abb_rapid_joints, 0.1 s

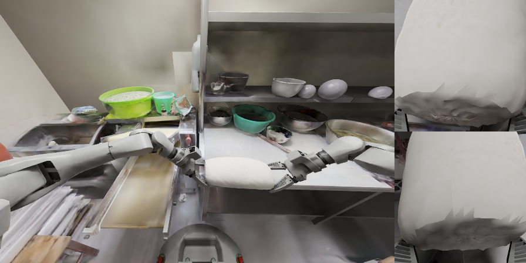R joints -56 -88 -17 -84 40 15 72, 393 -344 61, 8 66 -75, 99 -11 0, 118. L joints 3 59 66 -123 -37 41 -37, 420 -24 52, 5 -65 -75, -100 -6 -1, 120. Base. Camera 56 26 613, 81 0 -59, 0 -100 1
T_ROB_R: MoveAbsJ [-56.2,-88.4,-16.7,-84.1,39.8,15.0,71.6], vmax, fine, tool0;
T_ROB_R: g_MoveTo 118.4;
T_ROB_L: MoveAbsJ [3.2,59.4,66.3,-122.9,-36.5,40.7,-37.4], vmax, fine, tool0;
T_ROB_L: g_MoveTo 120.0;
Set_base [0.0,0.0,0.0];

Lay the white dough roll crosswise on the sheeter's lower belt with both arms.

T_ROB_R: MoveAbsJ [-58.5,-88.5,-14.5,-86.4,39.8,13.4,70.2], vmax, fine, tool0;
T_ROB_R: g_MoveTo 115.9;
T_ROB_L: MoveAbsJ [3.7,61.5,66.0,-122.9,-36.5,38.9,-38.4], vmax, fine, tool0;
T_ROB_L: g_MoveTo 118.9;
